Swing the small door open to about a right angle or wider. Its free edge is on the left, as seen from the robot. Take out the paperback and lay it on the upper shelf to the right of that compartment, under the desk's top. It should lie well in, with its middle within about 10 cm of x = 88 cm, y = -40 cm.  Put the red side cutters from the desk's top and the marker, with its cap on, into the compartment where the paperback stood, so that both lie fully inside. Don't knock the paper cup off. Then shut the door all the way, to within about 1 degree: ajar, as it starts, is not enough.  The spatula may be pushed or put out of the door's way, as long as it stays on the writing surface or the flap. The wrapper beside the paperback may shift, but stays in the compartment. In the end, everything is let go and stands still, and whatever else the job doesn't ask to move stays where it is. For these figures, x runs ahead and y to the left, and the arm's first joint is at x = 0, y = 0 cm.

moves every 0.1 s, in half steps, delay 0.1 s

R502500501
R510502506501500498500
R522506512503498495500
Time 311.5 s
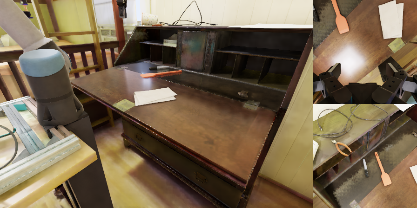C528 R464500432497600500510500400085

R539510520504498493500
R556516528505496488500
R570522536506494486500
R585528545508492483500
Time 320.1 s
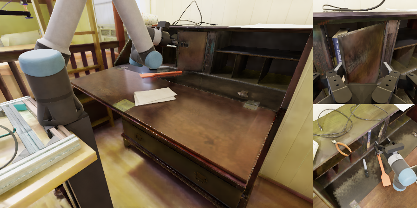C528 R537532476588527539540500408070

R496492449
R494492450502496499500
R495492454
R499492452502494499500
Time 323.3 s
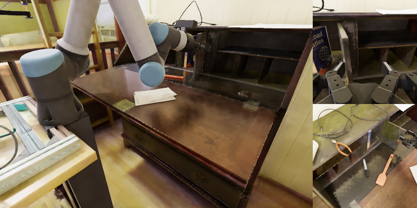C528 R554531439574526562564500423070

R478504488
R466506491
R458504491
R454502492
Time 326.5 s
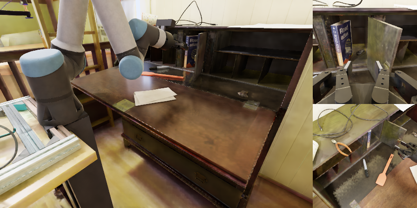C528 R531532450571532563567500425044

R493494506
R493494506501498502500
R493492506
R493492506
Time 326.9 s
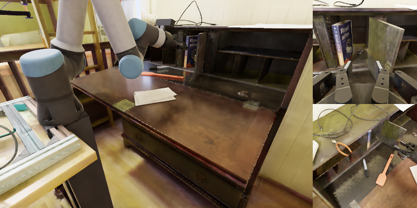C528 R531532451570532563567500426044

R493492506
R493494506
R495494504
R497496503
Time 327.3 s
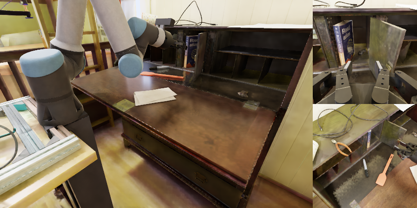C528 R530531451570533564567500426044

R499496502
R498496501
R498496501
hold
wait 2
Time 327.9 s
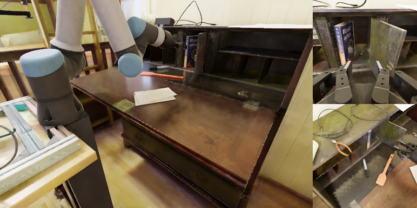C528 R530531451570532564567501426044

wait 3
R508510508496498501500
R528532534491490505500
R553562570484478511500
R575598612478464517500
R586630648472454520500
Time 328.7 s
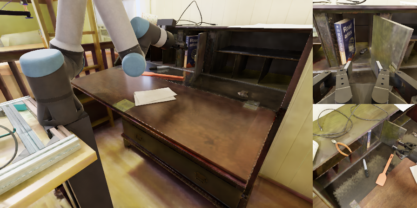C528 R532534455567536565570500429044

R583650676469446523500
R571656686469442523500
R553644674472446520500
R533616640479456514500
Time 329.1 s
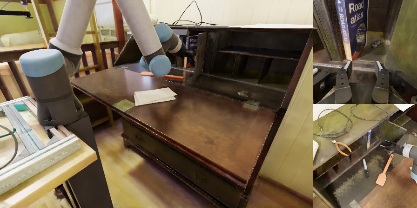C528 R543552477546551573585499447044

R519580596486470510500
R510548557491482507500
R504528530495490504500
R504514515
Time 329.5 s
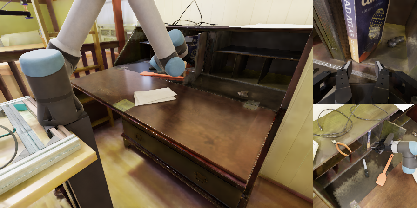C528 R545561488535557574591500458044

R502508508
R503506503
R503504503
hold
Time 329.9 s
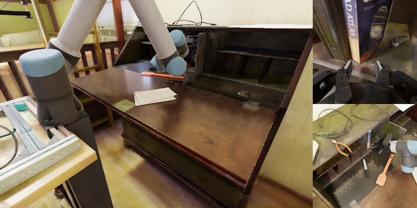C528 R545562489533558574591500459044

hold
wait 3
R501502510
R502506520
R503510532
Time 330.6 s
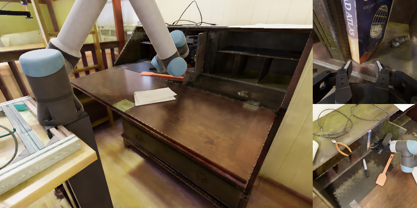C528 R545563489533558574591500459044

R504510530
R510508526
R514504521
R522502512
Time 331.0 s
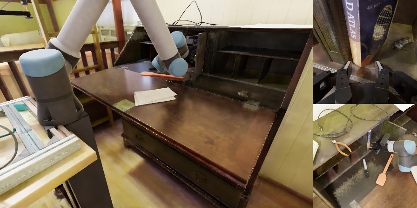C528 R546564493533558575591500459044

R526500505
R527500501
R527502494
R526502490500506500500
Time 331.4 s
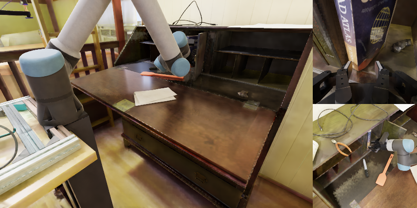C528 R549564494533558575591500459044

R526502489500510500500
R523500487500520500500
R523500485500530500500
R523500485500536500500
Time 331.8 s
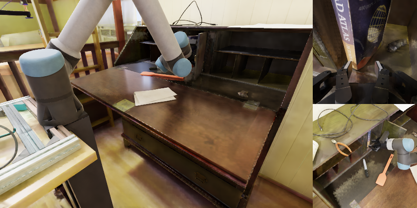C528 R552564493537558573589500455044

R521500486500540500500
R519502486500536500500
R519502486500532500500
R518502489500532500500
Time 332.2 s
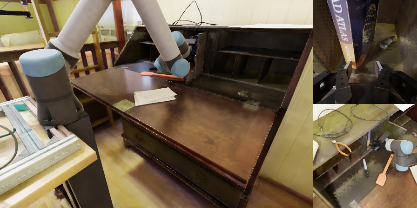C528 R555563492548557566581500441044

R518504489500534500500
R512504490500528500500
R509502493500520500500
R500490494502510499500
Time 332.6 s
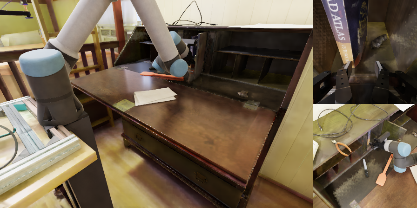C528 R556564491555558561574500433044

R492480492505504496500
R485470490507500494500
R478462489509498493500
R478458489509496493500
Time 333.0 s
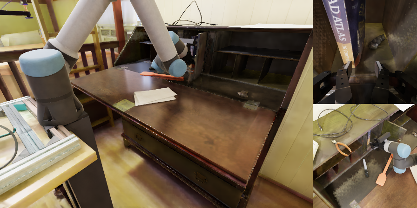C528 R555562490557556560572500431044

R481454493510496491500
R485452498512494490500
R486448502513494488500
R487446506513494488500
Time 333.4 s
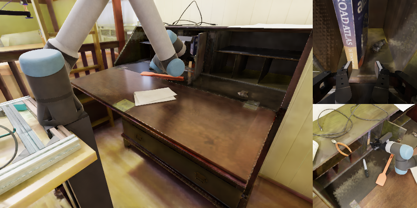C528 R553557490557551564574501433044

R488446508515492487500
R491456505512494490500
R491456507512494490500
R491456507511494488500
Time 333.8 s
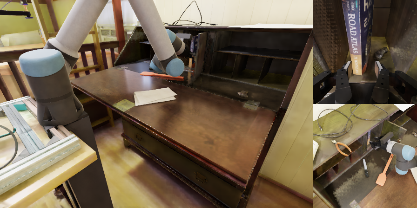C528 R552552491558545568576501435044

R491452507513494488500
R490448507513494488500
R490446507515494487500
R491456505512494490500
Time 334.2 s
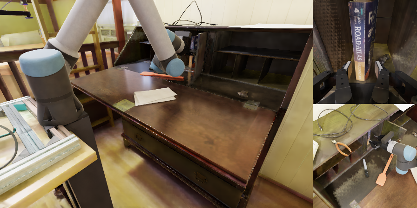C528 R551547493558539572578500438044

R494468502509496493500
R498478499505498495500
R499486498
R501490496
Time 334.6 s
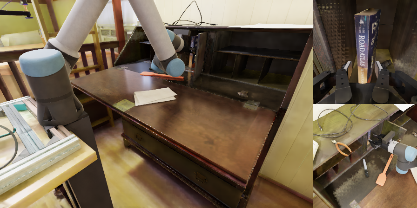C528 R550544493557535574579500439044

R501492496
R501492496
R501494498
hold
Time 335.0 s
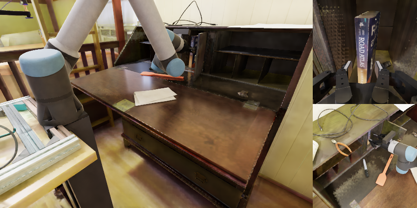C528 R550543493558534574579500439044

hold
hold
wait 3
R508502508499498502506
R517502516501494502506
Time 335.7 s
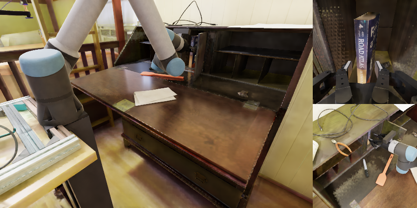C528 R550543493558534574579500439044

R525500524500492500506
R528498525500490500506
R530500527500492500500
R528502527
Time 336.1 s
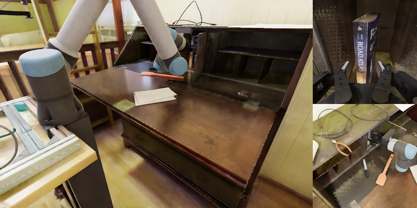C528 R553542495555534576581500441050

R528504527
R527504528
R522506525
R519506522
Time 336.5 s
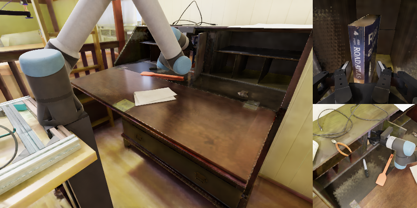C528 R556542498554534577582500442050

R513506515
R507506510500502500500
R504506507500504500493
R503506503500506500493
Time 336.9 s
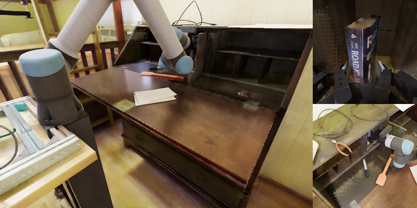C528 R557542499555534576581500442050

R502504501500508500489
R504504499500510500489
R503502497500514500491
R505504495500516500493
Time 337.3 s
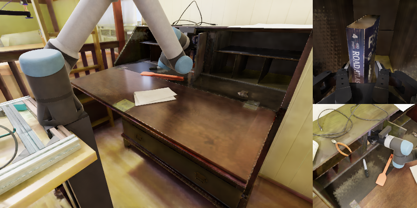C528 R558542499557534575579500439041

R504504493500520500493
R504504493500522500494
R502502493500518500463
R501502496500512500464
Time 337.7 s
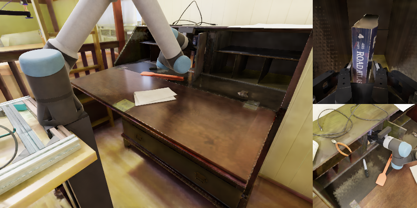C528 R559543498564534569573500432034

R499502498500506500466
R498502499500502500467
R492494492500502500471
R485486485500500500471
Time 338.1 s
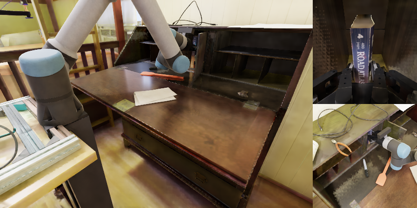C528 R559543498566534567572500430029

R481478478500500500471
R478472473
R483472476
R489478482
